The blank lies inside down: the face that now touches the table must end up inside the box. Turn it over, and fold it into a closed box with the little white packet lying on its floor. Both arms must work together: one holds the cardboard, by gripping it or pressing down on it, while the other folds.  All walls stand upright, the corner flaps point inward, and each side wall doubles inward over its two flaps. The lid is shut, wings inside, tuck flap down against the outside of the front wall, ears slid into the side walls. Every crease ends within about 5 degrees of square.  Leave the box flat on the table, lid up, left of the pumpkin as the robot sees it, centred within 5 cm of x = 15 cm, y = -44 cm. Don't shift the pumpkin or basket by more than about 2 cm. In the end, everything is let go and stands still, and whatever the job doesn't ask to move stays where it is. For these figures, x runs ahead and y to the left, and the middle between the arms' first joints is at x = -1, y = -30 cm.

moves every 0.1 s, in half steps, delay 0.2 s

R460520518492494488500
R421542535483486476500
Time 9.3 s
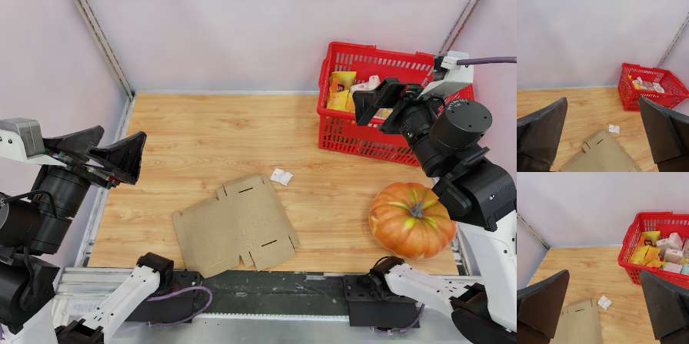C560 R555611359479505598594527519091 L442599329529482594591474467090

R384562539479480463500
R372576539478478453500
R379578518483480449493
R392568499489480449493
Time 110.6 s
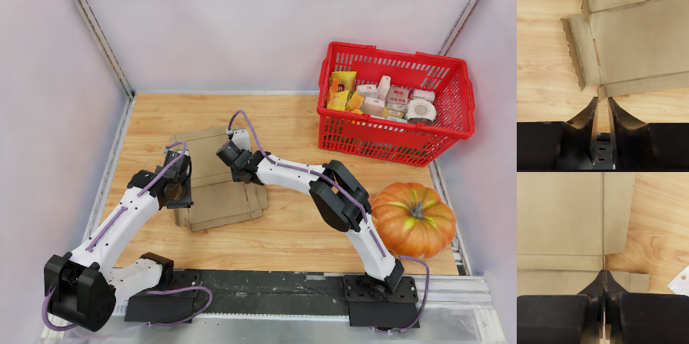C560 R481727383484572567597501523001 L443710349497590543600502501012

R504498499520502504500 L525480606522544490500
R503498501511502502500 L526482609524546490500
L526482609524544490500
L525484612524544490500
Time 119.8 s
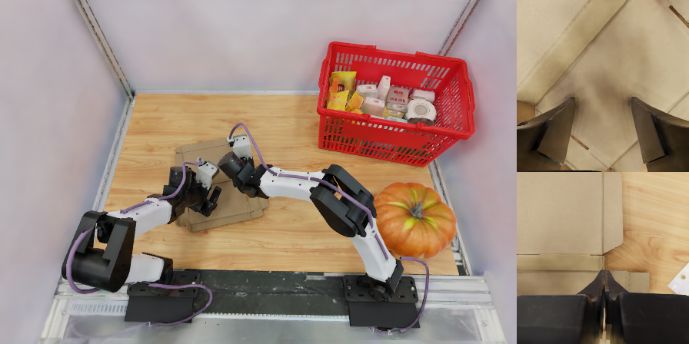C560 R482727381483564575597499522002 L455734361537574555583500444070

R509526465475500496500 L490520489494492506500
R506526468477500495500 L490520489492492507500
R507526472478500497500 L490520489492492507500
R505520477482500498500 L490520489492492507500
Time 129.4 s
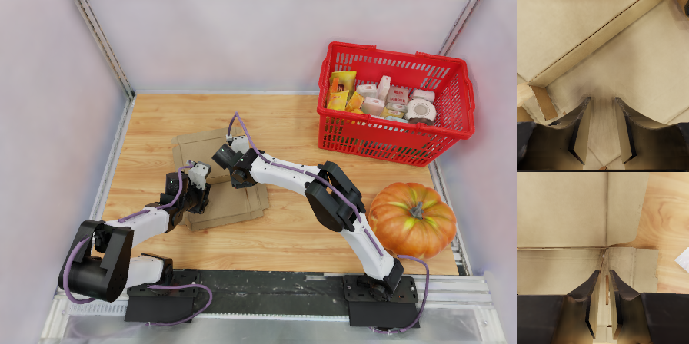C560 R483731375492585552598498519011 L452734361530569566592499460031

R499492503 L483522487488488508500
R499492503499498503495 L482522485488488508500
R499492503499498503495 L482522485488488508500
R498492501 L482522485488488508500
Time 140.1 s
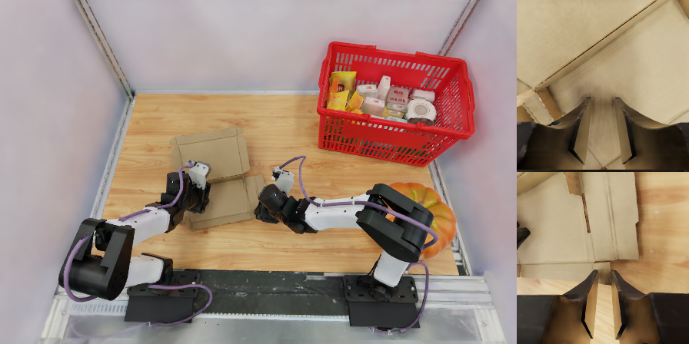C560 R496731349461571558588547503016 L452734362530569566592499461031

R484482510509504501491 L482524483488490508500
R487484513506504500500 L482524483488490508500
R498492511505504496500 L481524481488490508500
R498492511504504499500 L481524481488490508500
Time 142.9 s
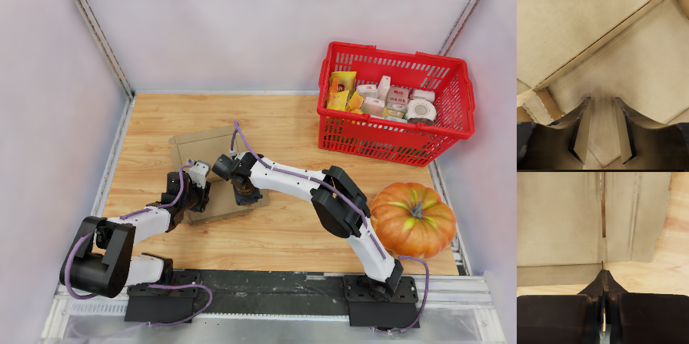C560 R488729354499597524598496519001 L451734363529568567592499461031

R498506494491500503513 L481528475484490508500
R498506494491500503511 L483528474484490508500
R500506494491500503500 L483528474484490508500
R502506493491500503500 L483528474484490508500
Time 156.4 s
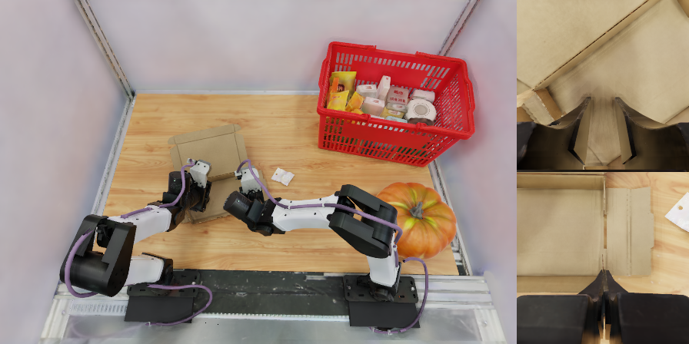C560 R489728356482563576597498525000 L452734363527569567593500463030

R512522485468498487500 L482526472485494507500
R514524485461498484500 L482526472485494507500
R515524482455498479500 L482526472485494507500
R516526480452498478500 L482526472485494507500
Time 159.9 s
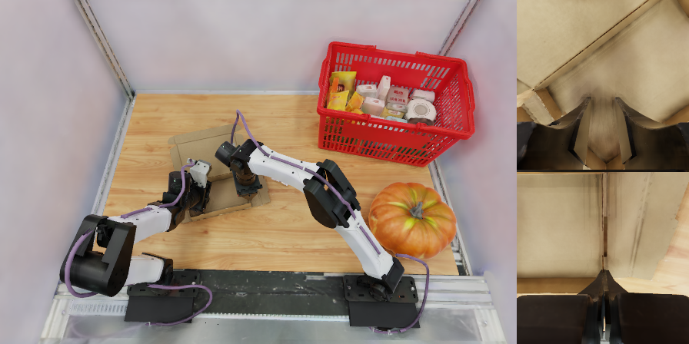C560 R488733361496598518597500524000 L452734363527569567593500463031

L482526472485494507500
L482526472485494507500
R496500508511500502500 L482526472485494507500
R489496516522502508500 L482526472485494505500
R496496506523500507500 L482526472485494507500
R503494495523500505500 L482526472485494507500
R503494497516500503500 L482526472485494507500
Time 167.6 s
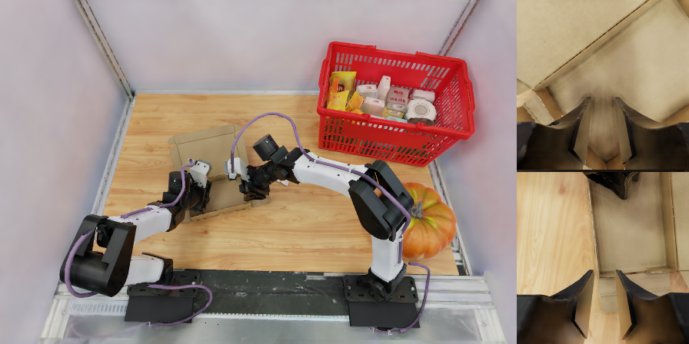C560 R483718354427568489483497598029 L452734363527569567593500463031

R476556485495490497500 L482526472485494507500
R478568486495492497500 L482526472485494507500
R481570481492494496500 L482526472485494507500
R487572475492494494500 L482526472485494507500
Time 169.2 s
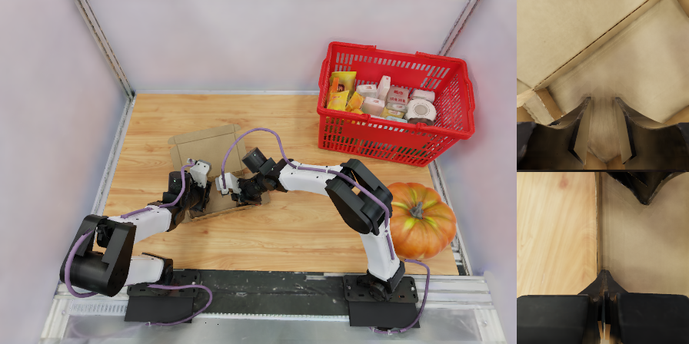C560 R479731351430569484476498597000 L452734363527569567593500463031

R501498496 L482526472485494507500
L482526472485496507500
L482526472485494507500
L482526472485494507500
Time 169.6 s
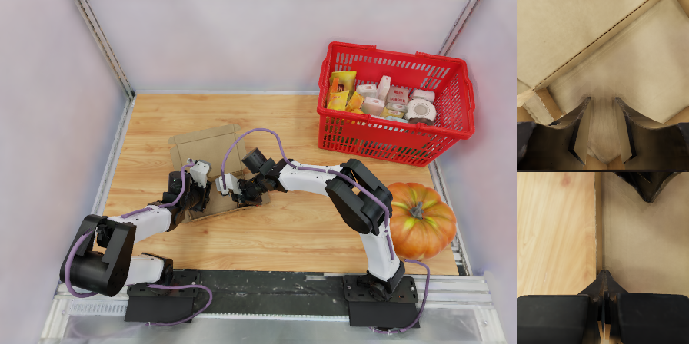C560 R479731351431570483476499597000 L452734363527569567593500463031

L482526472485494507500
L482526472485494507500
L482526472485494507500
R498496501 L482526472485494507500
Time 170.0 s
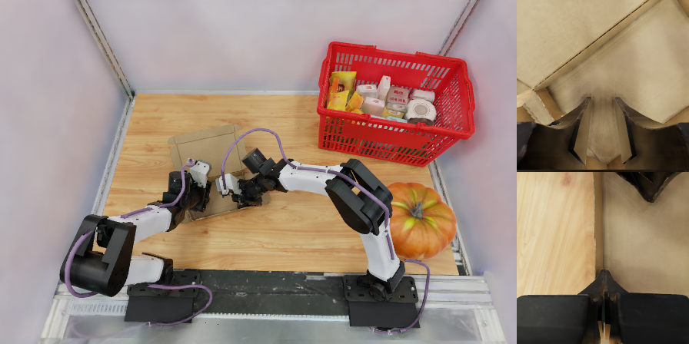C560 R479732350431570483476500597000 L452734363527569567593500463031

R497496503 L482526472485494507500
R496496501 L482526472485494507500
R497498503 L482526472485494505500
R496498501 L482526472485494505500
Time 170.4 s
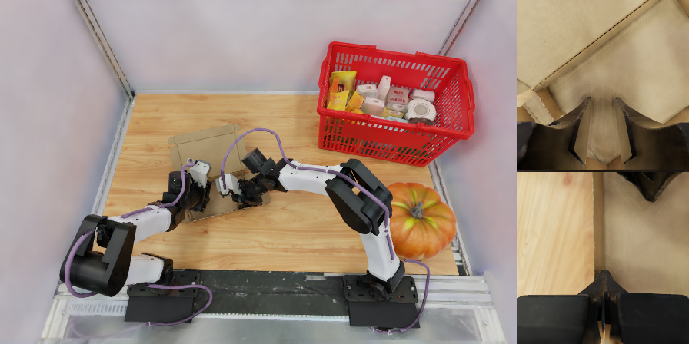C560 R479731350431570482476500597000 L452734363527569567593500463031

R497498503 L482526472485494507500
R506486500498500501500 L482526472485496507500
R513474496497500499500 L482526472485494507500
R513458502498500501500 L482526472485494507500
R511442509501502504500 L482526472485494507500
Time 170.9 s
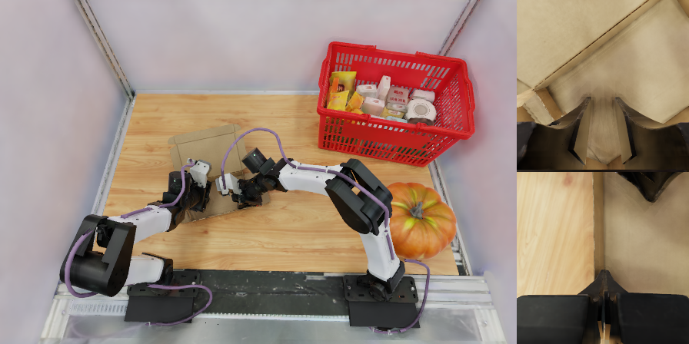C560 R479731350431570482476501597000 L452734363527569567593500463031

R511442509504502505516 L482526472485494505500
R510444509506502506516 L482526472485494507500
R507450508508502506531 L482526472485494507500
R509458508508502506518 L482526472485494507500
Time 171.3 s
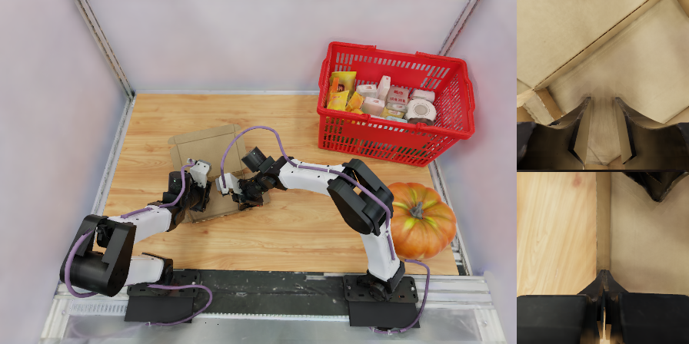C560 R480728348432570479475504597015 L452734363527569567593500463031

R505462515510504505512 L482526472485494505500
R503464520511504509500 L482526472485494507500
R498476520511504509500 L482526472485496507500
R494486521511504509500 L482526472485494507500
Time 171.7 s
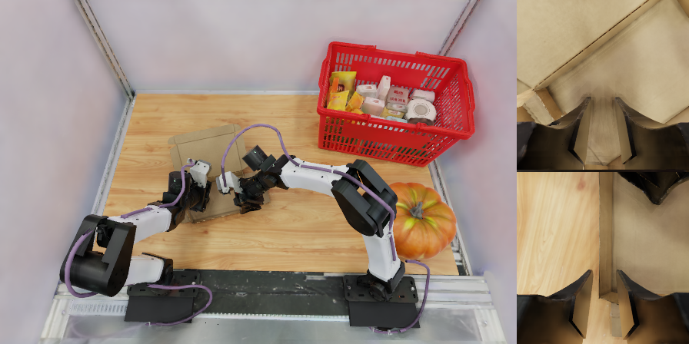C560 R481727348432570479474504597032 L452734363527569567593500463031

R491500518511504507500 L482526472485494507500
R492512515508504506500 L482526472485494505500
R498518511508504504500 L482526472485494505500
R499530504504504501500 L482526472485494507500
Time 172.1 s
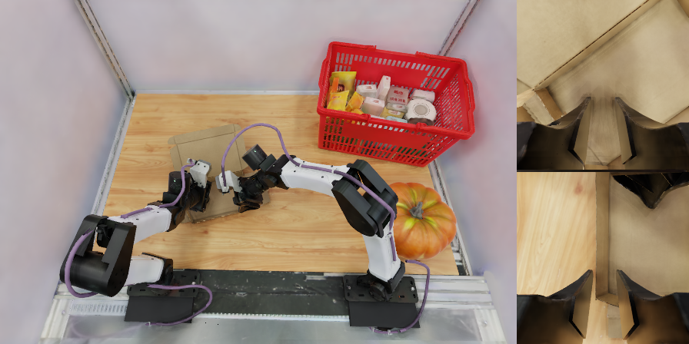C560 R479726349430569481474501597032 L452734363527569567593500463031

R504536501 L482526472485494507500
R504536501501504497500 L482526472485494507500
R505530503 L482526472485496507500
R507520502501504497500 L482526472485494505500
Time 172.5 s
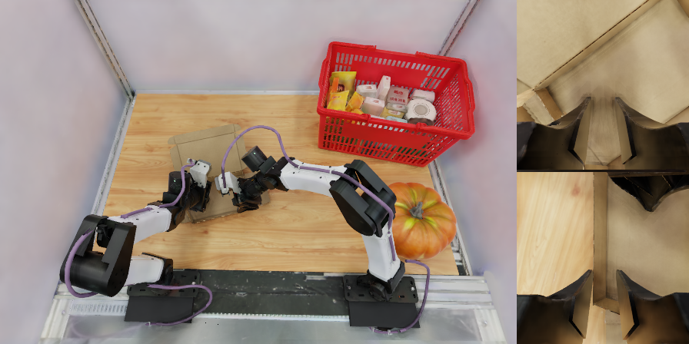C560 R479729349430569480474501597032 L452734363527569567593500463031

R509516501 L482526472485494507500
R509514501499504496494 L482526472485496507500
R508514504499504496494 L482526472485496507500
R506512506497504497488 L482526472485494507500
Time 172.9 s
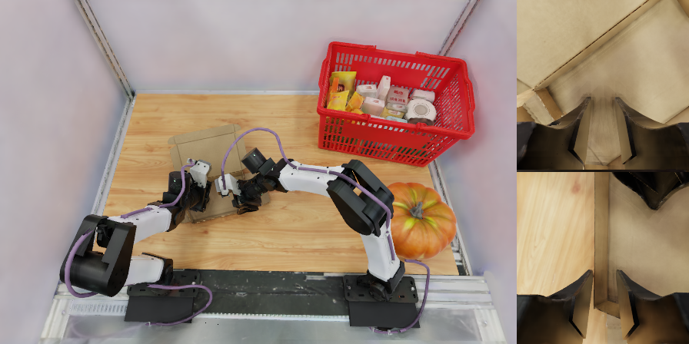C560 R479730348430569480474501597031 L452734363527569567593500463031

R506510506494504496492 L482526472485494505500
R504504511497504497488 L482526472485494505500
R499498517497506499493 L482526472485494507500
R501496521500506500488 L482526472485496507500
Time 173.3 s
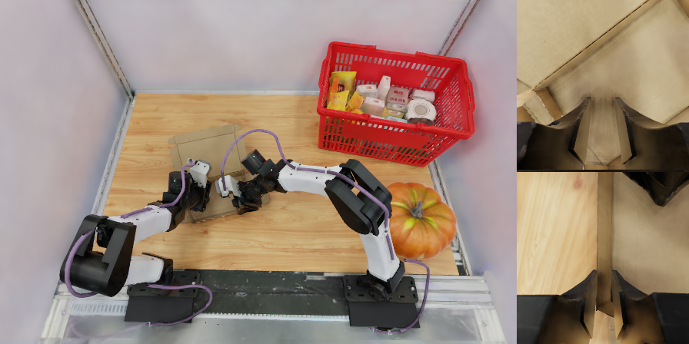C560 R479732348432569478473504596018 L452734363527569567593500463031

R501496521500506500493 L482526472485494507500
R501496523503506501500 L482526472485494505500
R503502520504506501500 L482526472485494505500
R503504516 L482526472485494507500
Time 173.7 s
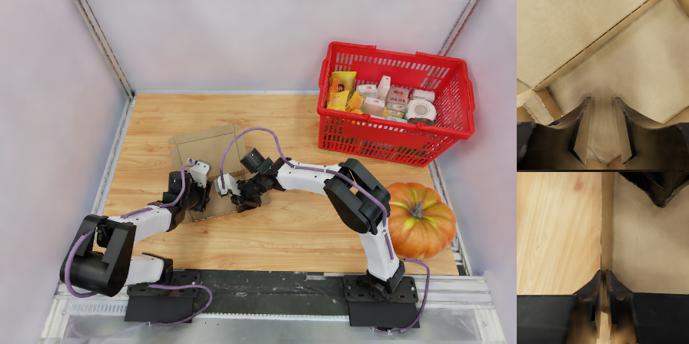C560 R479731348431569477474506596006 L452734363527569567593500463031

R503504516 L482526472485496507500
R503504516 L482526472485494507500
R503504516 L482526472485494507500
R503504514 L482526472485494507500
R502504512 L482526472485494505500
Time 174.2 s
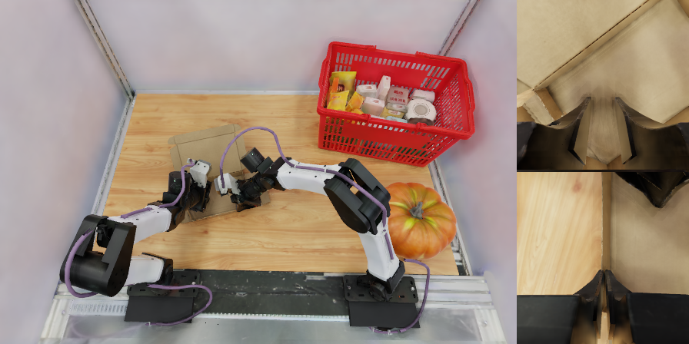C560 R478731348431569477474506596005 L452734363527569567593500463031

R503504509 L482526472485494505500
R504504507 L482526472485496507500
R506506504 L482526472485496507500
R507504502 L482526472485496507500
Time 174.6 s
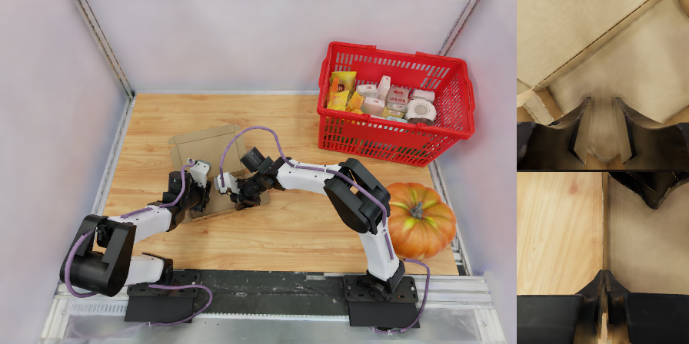C560 R478730349430569479475504597004 L452734363527569567593500463031

R506504500 L482526472485494507500
R506504500 L482526472485494505500
R504502501 L482526472485494505500
L482526472485496507500
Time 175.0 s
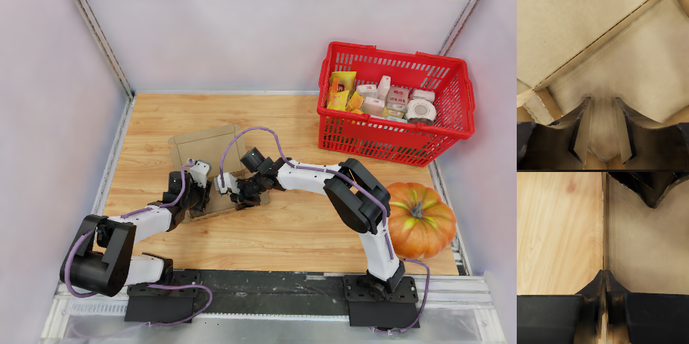C560 R478731350431569480476504597004 L452734363527569567593500463031

L482526472485496507500
L482526472485496507500
R504500494493498498500 L482526472485494505500
R506500492488498496500 L482526472485494505500
R503498497486498496500 L482526472485494507500
R494494500489498498500 L482526472485496507500
R491492499492498501500 L482526472485496507500
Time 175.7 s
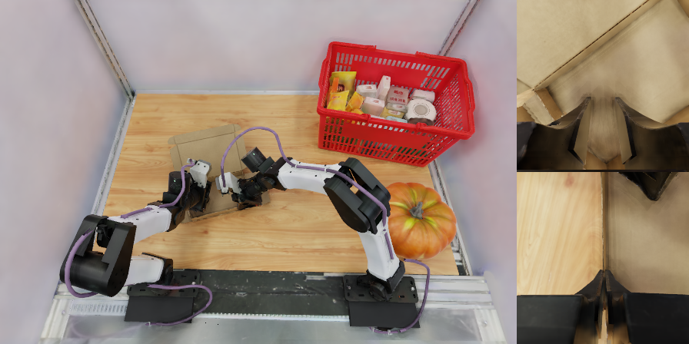C560 R480732350432570479477506597004 L452734363527569567593500463031

R491490497494498502500 L482526472485494505500
R491488497495496504500 L482526472485494505500
R491486497495496504500 L482526472485496507500
R490486495495496504517 L482526472485496507500
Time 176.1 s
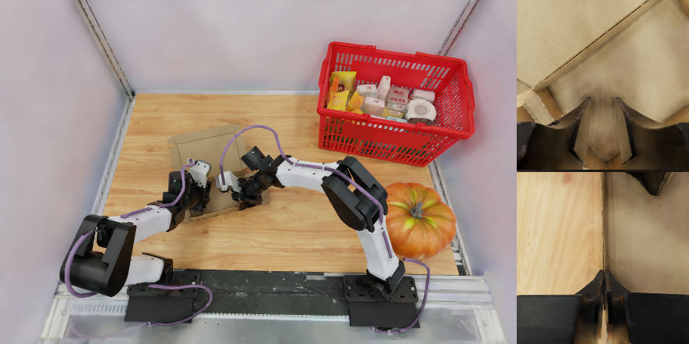C560 R480733350433571478477509597004 L452734363527569567593500463031

R490486495497496503517 L482526472485496507500
R490488495497496505513 L482526472485494505500
R490490495 L482526472485494505500
R494494494 L482526472485496507500
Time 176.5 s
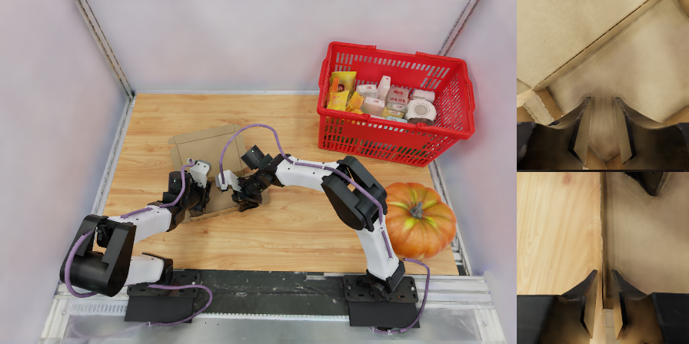C560 R479732351433570477477510597020 L452734363527569567593500463031

R494498496 L482526472485496507500
R504502492497498499500 L482526472485496507500
R509506489496498495500 L482526472485494505500
R512484492 L482526472485494505500
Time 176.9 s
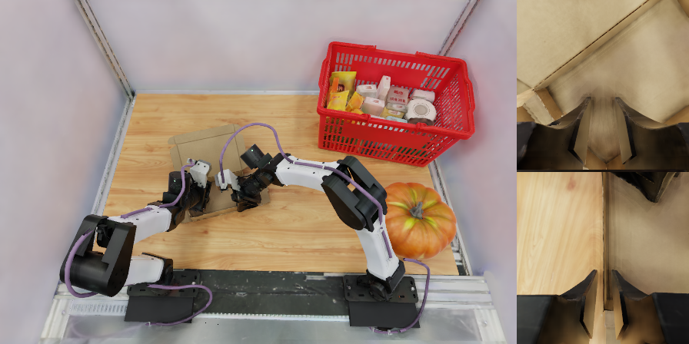C560 R479731350432569475476511596020 L452734363527569567593500463031

R514462497 L482526472485496507500
R510442511501506502500 L482526472485496507500
R507428521500514506500 L482526472485496507500
R515430525496526508500 L482526472485494505500
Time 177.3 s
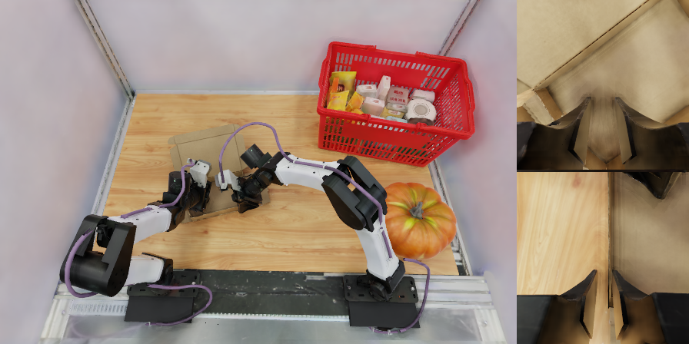C560 R480730349434570473476514596020 L452734363527569567593500463031

R520430527492538509500 L482526472485494505500
R528440526486546509505 L482526472485496507500
R536454526483552506505 L482526472485496507500
R539466529479558505505 L482526472485496507500
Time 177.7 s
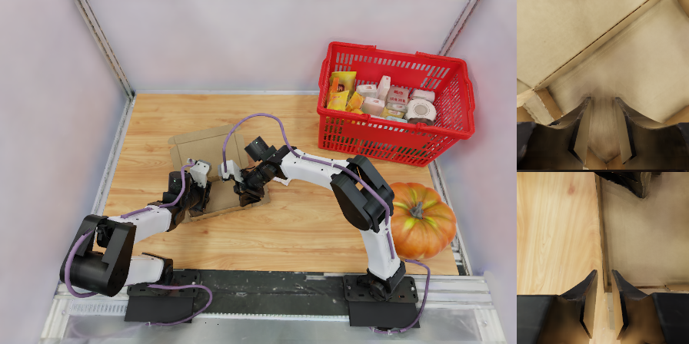C560 R482723353429568479488517598021 L452734363527569567593500463031

R539470535478562503500 L482526472485494505500
R541472541479566505500 L482526472485494505500
R541472547480568505500 L482526472485496507500
R541476552482572504505 L482526472485496507500
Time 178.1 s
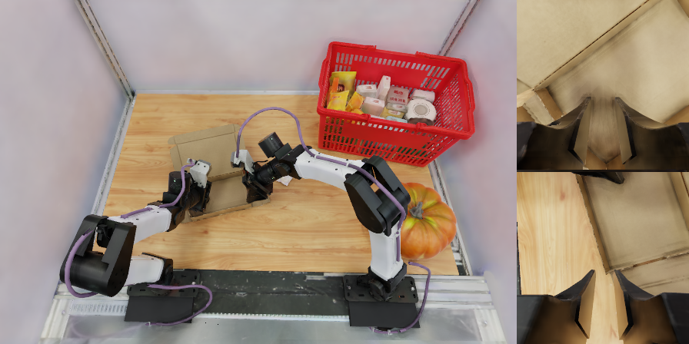C560 R489720356425565489512530595025 L452734363527569567593500463031

R537476553482574504505 L482526472485496507500
R532480552482576504505 L482526472485494505500
R532484550480576505500 L482526472485494505500
R531492549480576505500 L482526472485496507500
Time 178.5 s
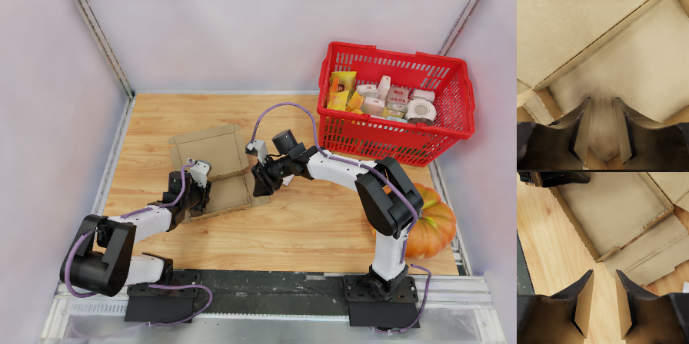C560 R494720361424565504539541582030 L452734363527569567593500463031

R531496549482574504500 L482526472485496507500
R530502545484572503500 L482526472485496507500
R528504545487570504500 L482526472485494505500
R527504542489566504506 L482526472485494505500
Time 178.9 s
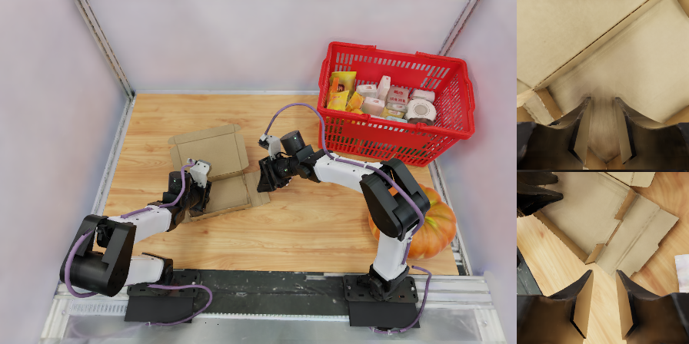C560 R498722365428567517562551560031 L452734363527569567593500463031

R525504542491562503506 L482526472485496507500
R522504539493556504505 L482526472485496507500
R521506537495552504500 L482526472485496507500
R518510530496544501500 L482526472485494505500
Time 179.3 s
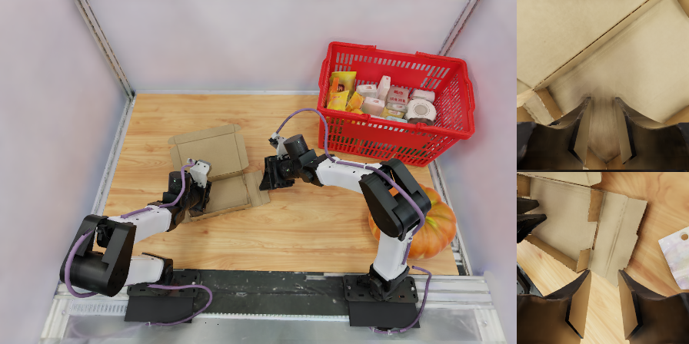C560 R501725368434570528574555538036 L452734363527569567593500463031

R519510525498536501500 L482526472485494505500
R516506522502526499500 L482526472485496507500
R515506518504520499500 L482526472485496507500
R514506516506516498500 L482526472485496507500
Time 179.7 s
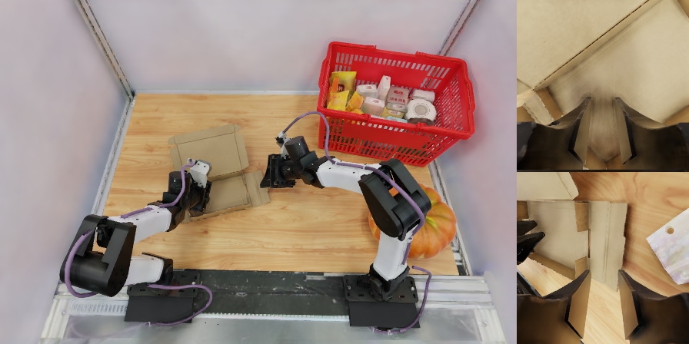C560 R502726370437570533578558525037 L452734363527569567593500463031

R513506514506514498500 L482526472485494505500
R513506514508512497500 L482526472485494505500
R513506513508512497500 L482526472485496507500
R512504511506510498500 L482526472485496507500
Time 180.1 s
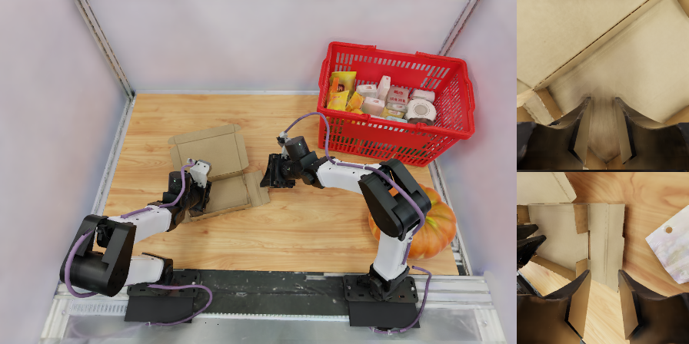C560 R502726370438570534578558522037 L452734363527569567593500463031

R506496511506508498500 L482526472485496507500
R501490510504504501500 L482526472485494505500
R500490506 L482526472485494505500
R499490503 L482526472485496507500
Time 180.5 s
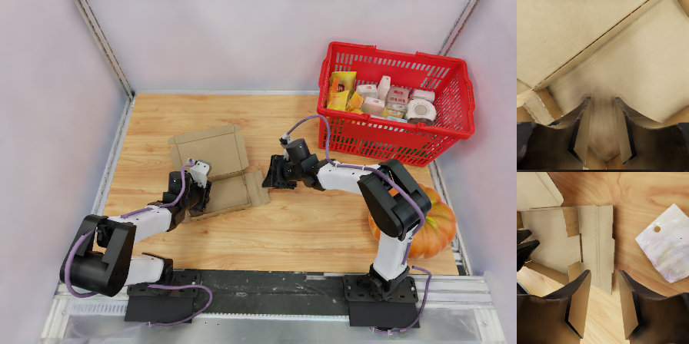C560 R504728371441571538580556520037 L452734363527569567593500463031

R498490501 L482526472485496507500
R497492499 L482526472485496507500
R497492499 L482526472485494505500
R499494498 L482526472485494505500
R499496498 L482526472485496507500
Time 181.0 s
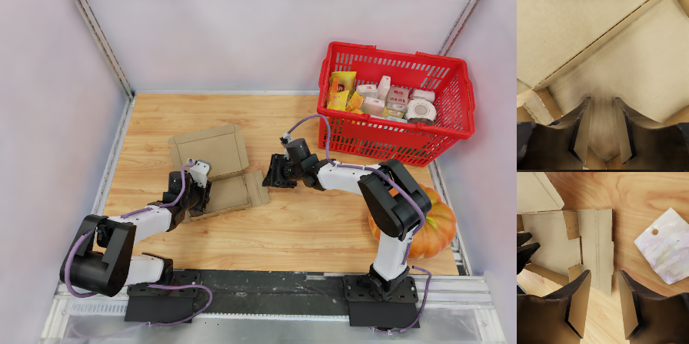C560 R504727372441571539580556520037 L452734363527569567593500463031

L482526472485496507500
L482526472485496507500
L482526472485494505500
R498506501 L482526472485494505500
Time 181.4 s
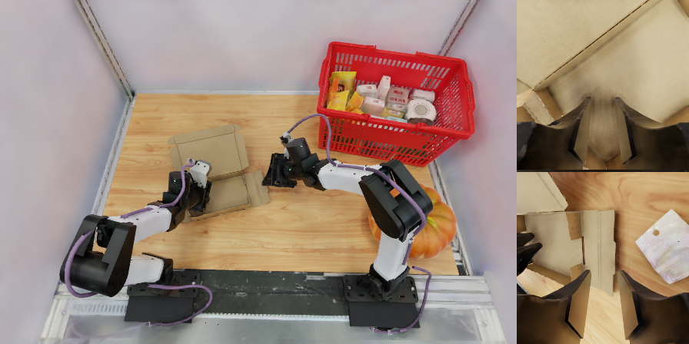C560 R503727372441570539580557520037 L452734363527569567593500463031

R495510504501500502500 L482526472485496507500
R493516504 L482526472485496507500
R492520507 L482526472485496507500
R492532503 L482526472485494505500
R494546496497500497500 L482526472485494505500
R497546492494500496500 L482526472485496507500
R499544492494500496500 L482526472485496507500
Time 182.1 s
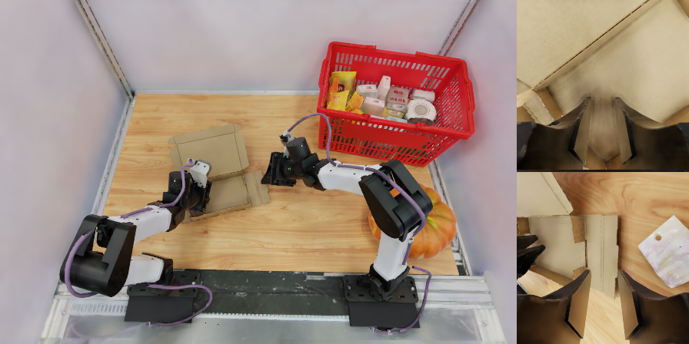C560 R502726373439568541579558522037 L452734363527569567593500463031

R497536491494500496500 L482526472485496507500
R490530491 L482526472485494505500
R488532489494500496500 L482526472485494505500
R484532489494500496500 L482526472485496507500
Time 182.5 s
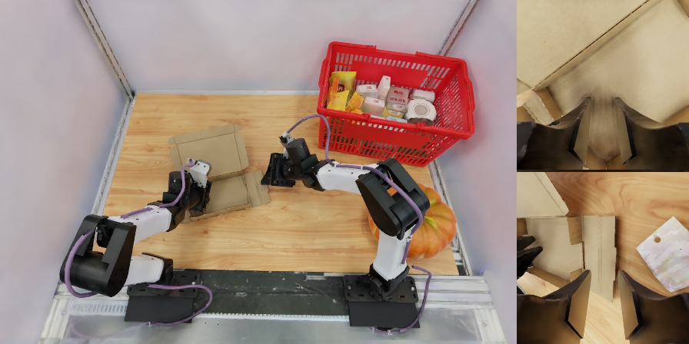C560 R502728373439568541579558521037 L452734363527569567593500463031

R478532484494498496500 L482526472485496507500
R475528483494498496500 L482526472485496505500
R481520487497498497493 L482526472485494505500
R487512494497498497493 L482526472485496505500
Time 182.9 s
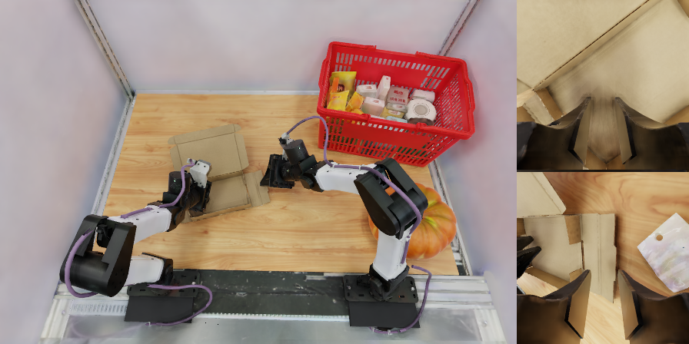C560 R501729372440570540580557520037 L452734363527569567593500463031

R493508498497500497484 L484526472485496507500
R495506497497502497489 L484526472485496507500
R485496499499500498484 L484526472485496505500
R474486498502498499491 L482526472485496507500
